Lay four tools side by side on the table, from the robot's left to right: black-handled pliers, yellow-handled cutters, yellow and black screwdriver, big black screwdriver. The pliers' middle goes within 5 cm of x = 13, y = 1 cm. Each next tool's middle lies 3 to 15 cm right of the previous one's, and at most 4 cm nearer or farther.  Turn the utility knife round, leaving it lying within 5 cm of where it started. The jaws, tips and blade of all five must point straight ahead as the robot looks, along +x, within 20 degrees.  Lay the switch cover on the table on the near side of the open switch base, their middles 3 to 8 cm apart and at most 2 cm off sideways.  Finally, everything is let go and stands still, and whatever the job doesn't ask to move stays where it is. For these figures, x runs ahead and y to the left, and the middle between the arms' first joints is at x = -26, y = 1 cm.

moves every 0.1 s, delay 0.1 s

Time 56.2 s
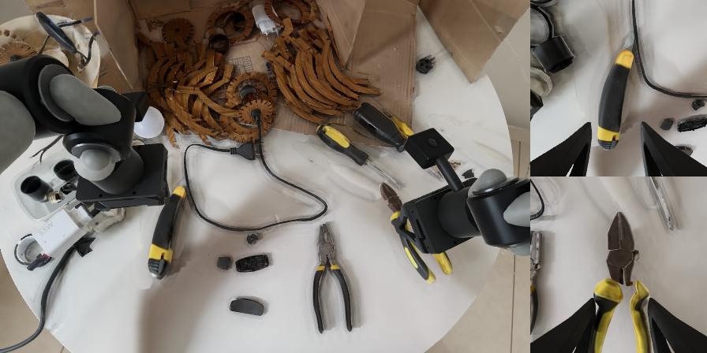C567 R550642289473595516590519540042e605558226 L460631297512599501599488503039e451535234

R494492504503510500490
R491490508503507501490e485471509
R489493502502505501490
R490496500502507502490
R489498497501506501490
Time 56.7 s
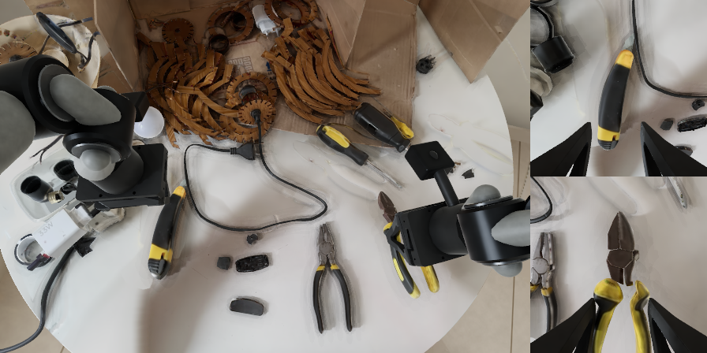C567 R547641286474594519594521527042e600543229 L460631297512599501599488503039e451535234

R489498498501505501490
R492496504502504501490
R495500505502503500490e489492505
R496505502e489495505
R496507500501501500490
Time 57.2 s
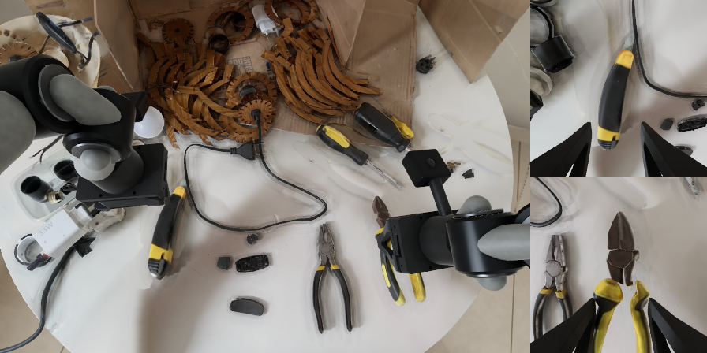C567 R544641284474594521595522520042e596538230 L460631297512599501599488503039e451535234

R494506502
R495505502501502501490
R496507501
R498507501e492499504
R499508502e490499505
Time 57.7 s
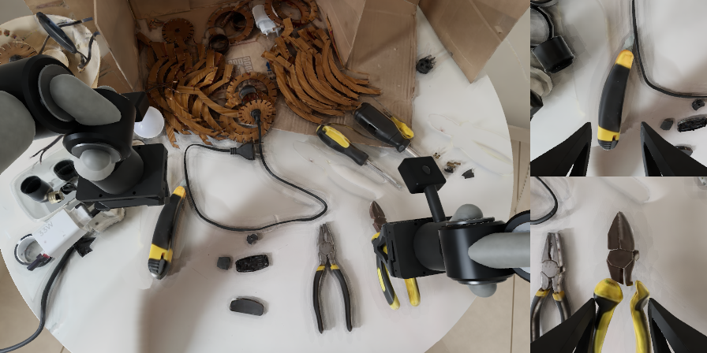C567 R543644283474594522596522518042e594538231 L460631297512599501599488503039e451535234

R497506503
R496504505
R496504504
R497505503
R497506503
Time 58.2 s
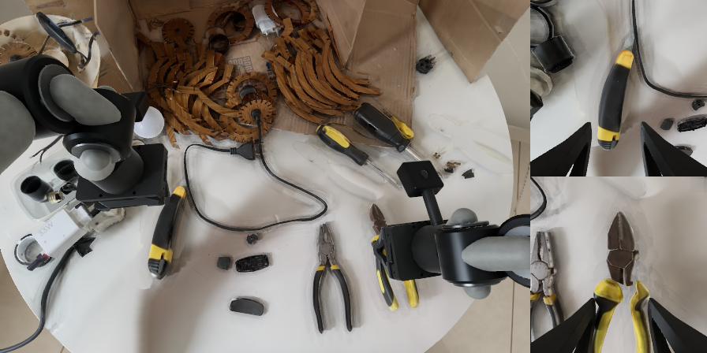C567 R544647283475594522596521518042e592538232 L460631297512599501599488503039e451535234

R497507503
R497507502
R497507502
R497505503
R497504503e494500503
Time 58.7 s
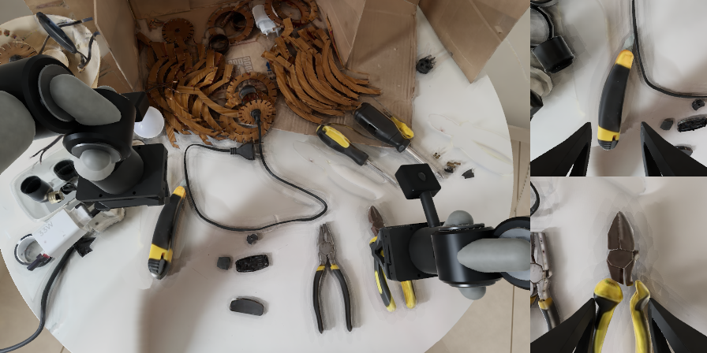C567 R544649283475594522596522517042e592539232 L460631297512599501599488503039e451535234

R497502503e495499503
R496501504501499501514
R497501503501500501513
R498502502500500501512
R499502501
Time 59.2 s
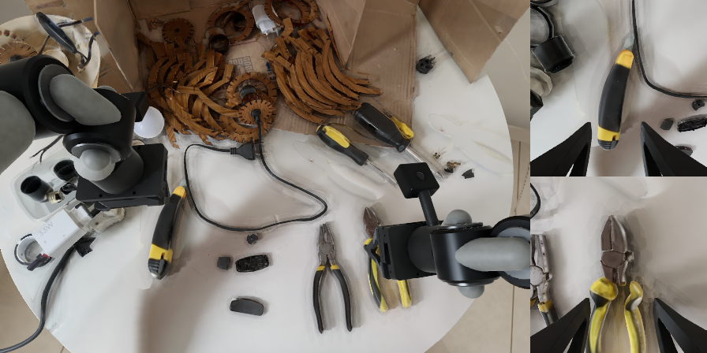C567 R543649284474594522596522518051e591539233 L460631297512599501599488503039e451535234

R499502500
hold
hold
hold
hold
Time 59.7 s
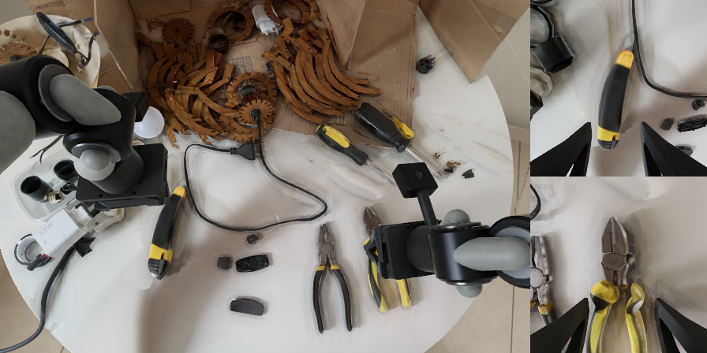C567 R543649284474594522596522518053e591539233 L460631297512599501599488503039e451535234

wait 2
R500494500
R500488500
R501483500
R502481500
R504482501
R504486500
R503487504501499498505
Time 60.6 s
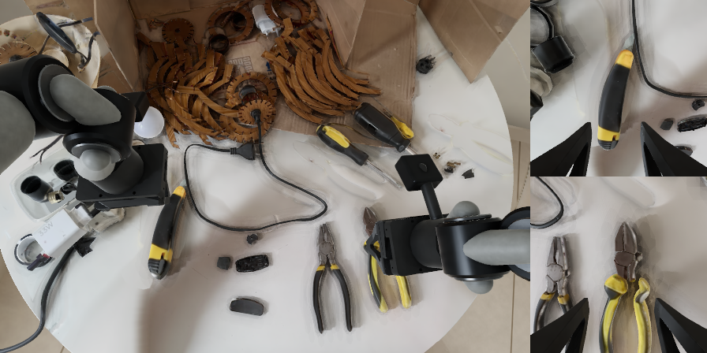C567 R542643284473594522595524518053e591535232 L460631297512599501599488503039e451535234

R504488507501498498505
R504486510502497498500
R504486512502496498500
R504487513502496498500
R503488512502497498500
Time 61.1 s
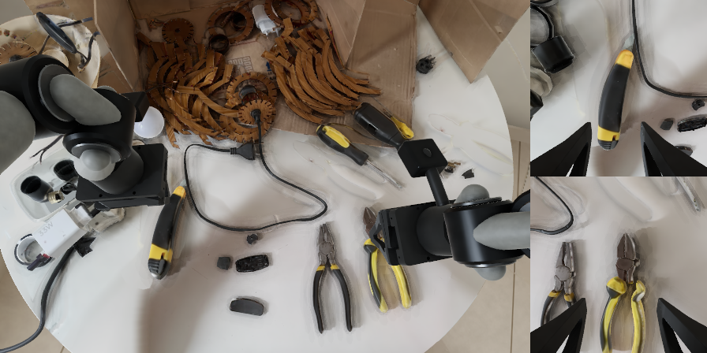C567 R543638287474594522595522522057e591532232 L460631297512599501599488503039e451535234

R500492512502496498500
R501496514502494498500
R502497516502494498500
R501498516502494498500
R500498516502494498500
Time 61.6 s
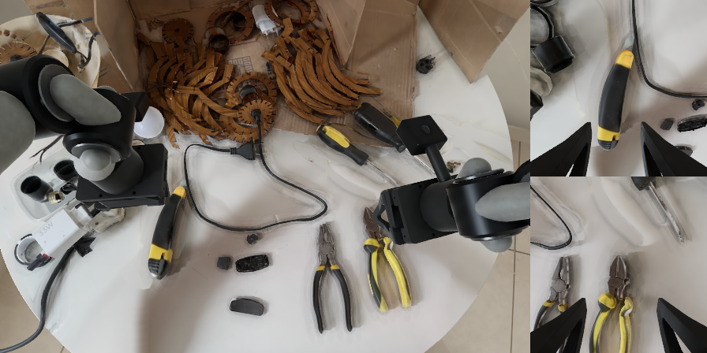C567 R544635294474594523594518530057e588531233 L460631297512599501599488503039e451535234

R500499515502494498500
R501499508501496498500
R500500508501497499500
R501500511501495499500
R502499515502495498500e487499505
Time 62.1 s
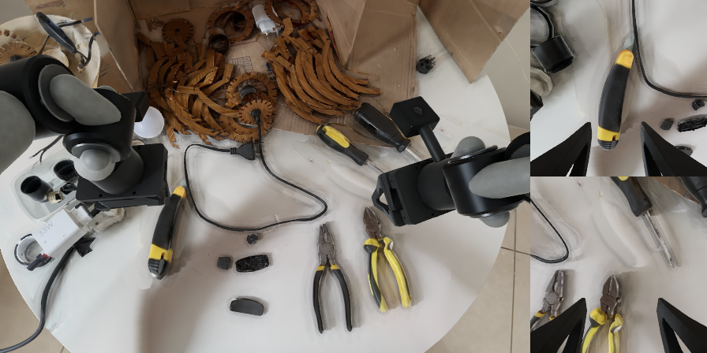C567 R544635300474594524591516538057e584532235 L460631297512599501599488503039e451535234

R501499514502495498500e486499505
R500499514502494498500
R502499516503494498500
R503499509502496498500
R501500508501496498500
